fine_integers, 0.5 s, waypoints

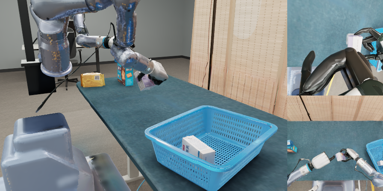R 369 -72 168, -25 90 -36, 96 27 0, 60, tips -22 87 125, -34 137 136, -34 78 85, -46 79 69, -62 78 62. L 342 39 232, 17 -40 -90, 27 -86 43, 88, tips 26 77 132, 38 151 134, 37 79 83, 48 81 66, 63 82 57. Camera -45 -1007 414, 38 87 -30, 92 -40 0
36855,-7192,16808,-12245,-16256,-8485,6033,-2215,8747,12489,-3387,13726,13637,-3443,7808,8546,-4646,7889,6939,-6194,7827,6197,34213,3879,23239,26653,4289,1535,8753,2648,7693,13230,3796,15091,13355,3730,7899,8308,4764,8111,6557,6309,8163,5700

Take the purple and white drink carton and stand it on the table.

35616,345,16846,-10544,-15294,-9236,1495,-2219,8736,12501,-3387,13723,13637,-3443,7808,8546,-4646,7889,6939,-6194,7827,6198,34198,3885,23236,26662,4276,1535,8522,2652,7670,13243,3794,15107,13352,3730,7900,8308,4764,8111,6557,6309,8163,5700
